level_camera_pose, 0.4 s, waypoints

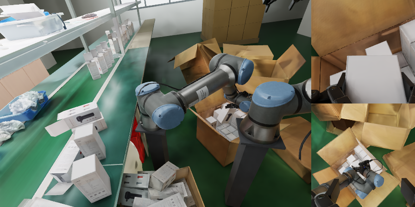R 555 138 825, 13 86 49, 96 1 -27, 88. L 522 864 1012, -40 67 62, 91 36 19, 74. Camera 1314, -8 59 81, 99 13 0
R639535456513586549596501473088 L630716503460567562591536519074

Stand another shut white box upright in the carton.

L635734502461568562592534520075
